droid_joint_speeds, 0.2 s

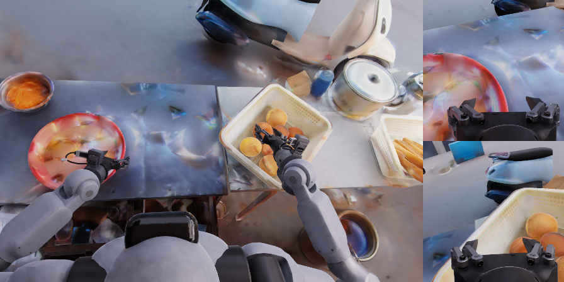R joints -87 26 60 127 102 -34 35, 504 -392 277, 87 0 -49, -13 -97 -22, 80. L joints 51 -36 3 -121 -74 41 -38, 494 177 83, 69 -22 -69, -30 -95 0, 90. Camera -6 0 1096, 47 -18 -86, -10 -98 16

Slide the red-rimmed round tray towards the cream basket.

[-0.21, -0.30, 0.10, -0.06, 0.27, 0.28, 0.07, 0.12, -0.29, 0.06, 0.21, 0.11, -0.26, 0.07, -0.03, 0.00]
